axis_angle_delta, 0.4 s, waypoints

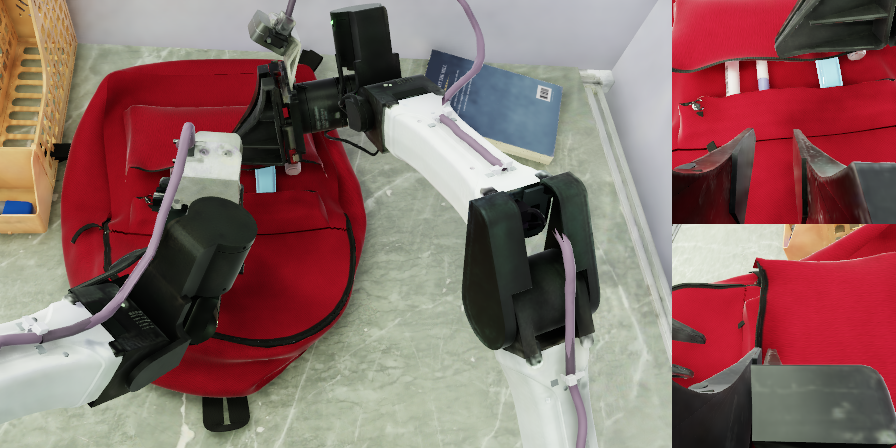R 469 28 127, -15 98 -15, 93 9 -36, 4. L 386 43 123, 93 -5 -36, -6 -100 -1, 27. Camera 5 -4 760, 50 -12 -86, -5 -99 12

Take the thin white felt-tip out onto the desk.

right position: 0.1 -0.4 0.9; rotation: 0.13 0.99 -0.02 2.3; gripper: 0.0
left position: 1.0 -0.1 -1.3; rotation: 0.22 -0.02 0.98 4.6; gripper: 2.9
